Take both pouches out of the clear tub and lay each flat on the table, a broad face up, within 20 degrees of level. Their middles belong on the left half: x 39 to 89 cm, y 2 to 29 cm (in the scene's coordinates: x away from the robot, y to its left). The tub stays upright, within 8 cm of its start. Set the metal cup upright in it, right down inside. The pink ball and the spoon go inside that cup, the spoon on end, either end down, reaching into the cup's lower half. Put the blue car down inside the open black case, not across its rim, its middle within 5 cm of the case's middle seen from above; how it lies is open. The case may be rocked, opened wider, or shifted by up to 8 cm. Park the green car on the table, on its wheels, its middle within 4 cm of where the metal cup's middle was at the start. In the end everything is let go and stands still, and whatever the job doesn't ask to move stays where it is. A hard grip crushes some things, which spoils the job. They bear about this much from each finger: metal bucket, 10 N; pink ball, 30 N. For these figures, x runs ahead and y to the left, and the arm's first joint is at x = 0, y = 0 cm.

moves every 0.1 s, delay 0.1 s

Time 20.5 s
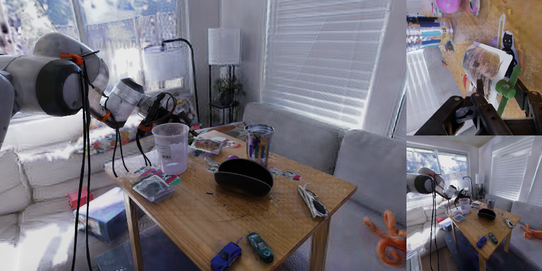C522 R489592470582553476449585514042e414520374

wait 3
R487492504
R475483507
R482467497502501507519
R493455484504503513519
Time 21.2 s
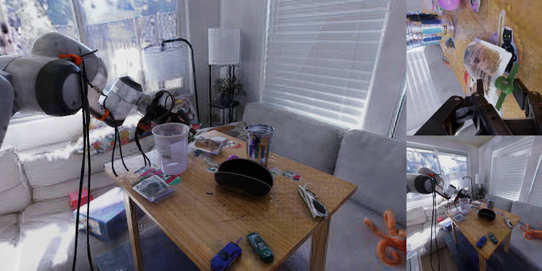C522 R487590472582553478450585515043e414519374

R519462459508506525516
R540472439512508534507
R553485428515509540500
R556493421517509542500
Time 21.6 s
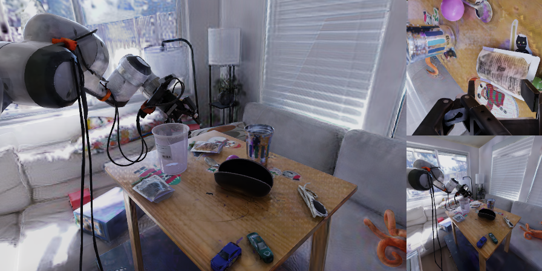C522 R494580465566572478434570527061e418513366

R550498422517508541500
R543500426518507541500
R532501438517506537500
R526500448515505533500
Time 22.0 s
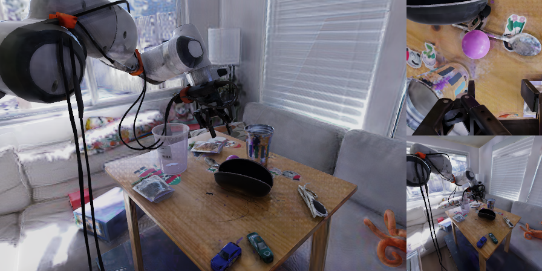C522 R516579441528595487416531545061e430506351

R514499466512503525500
R505498481508502519500
R495498496505500513500
R489499505503499509500
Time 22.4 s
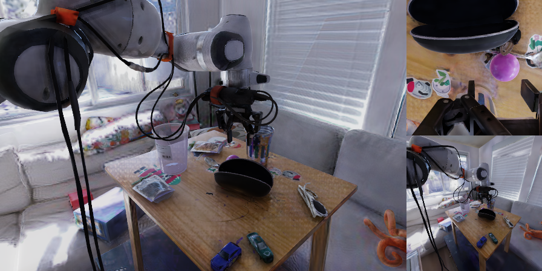C522 R526579427506600498415506552061e437506344

R487500507502499506500
R488499506501499505500
R489499503501499504500
R490498501501499504500
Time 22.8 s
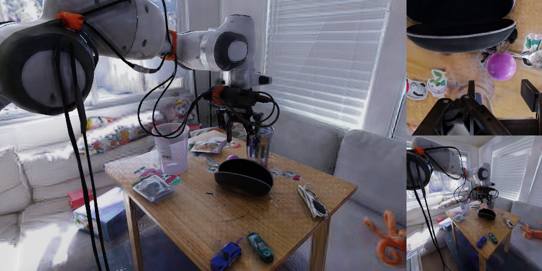C522 R525579428503600499414503552061e438507344

R493498500501499503500
R496499499
R498499499
hold
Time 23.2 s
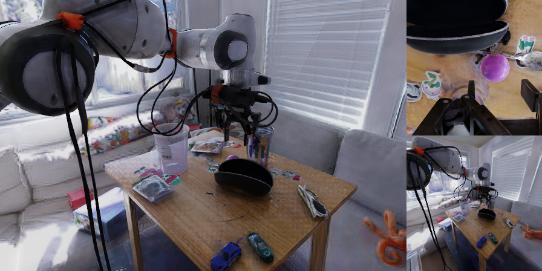C522 R523578429500600500414500551061e439507344

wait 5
R496505501
R493510503
R493529503
R494546502
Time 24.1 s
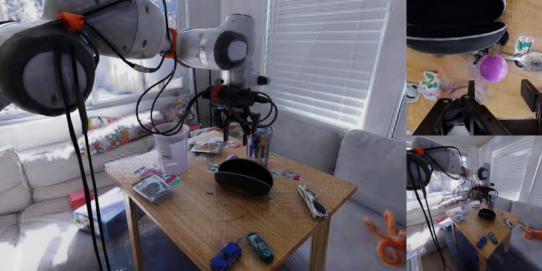C522 R522579429499600500414499550061e439507344

R497553501
R499553500
R500537499
R502521498500502498500
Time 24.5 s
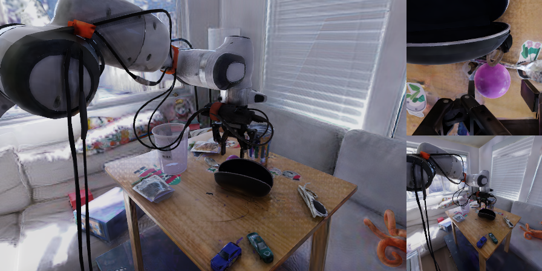C522 R521593430497600500413498550061e440508345

R502507498500502498500
R503500498500502497500
R503499498500502497482
R503499498500502497482
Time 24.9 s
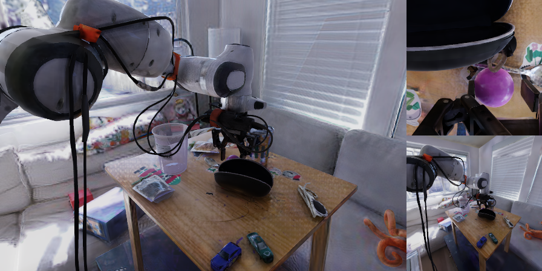C522 R520596430497600500413498549059e440509345

R503499498500502497484
R503499498500502497495
R503499498500502497500
R502500497500502498500
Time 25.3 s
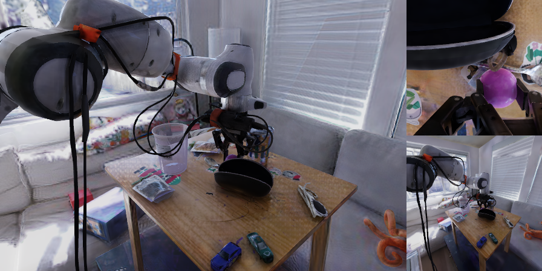C522 R521596430497600500413498550042e440509345

R500500497
R498500497
R497500498
R498500498
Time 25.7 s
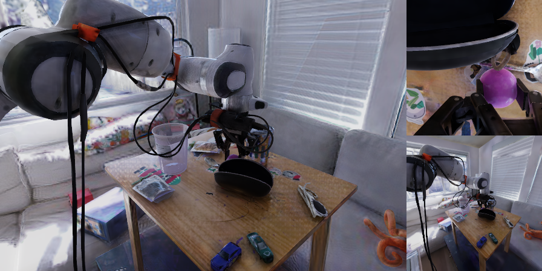C522 R522596430499600500414498551042e440509345

hold
hold
hold
hold
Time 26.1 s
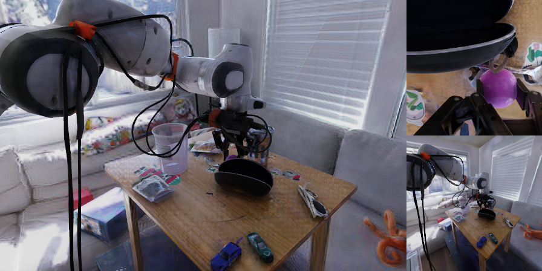C522 R521596430499600500414499551042e439508345

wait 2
R501484501
R501467501
R501439501
R500418501
R505405504501500500500
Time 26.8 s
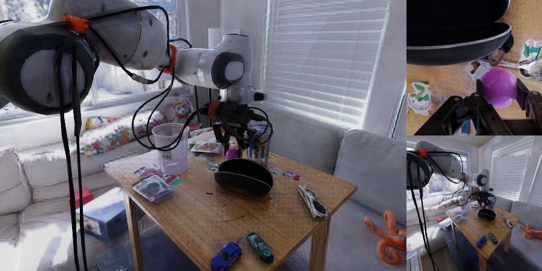C522 R521587429500600500414500551042e438507344

R510403507502500500500
R533424519507502497500
R555447529512503494500
R566486535514503494500
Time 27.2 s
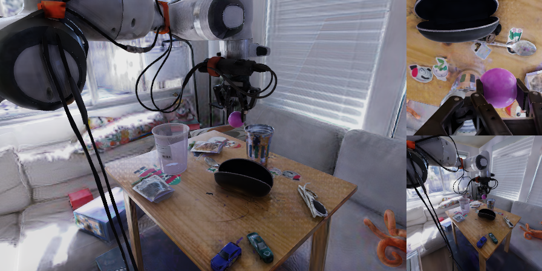C522 R525557431505600505415502553042e437507345

R569517537514503495500
R551533531511502497500
R533535523508500500500
R517522514505499501500
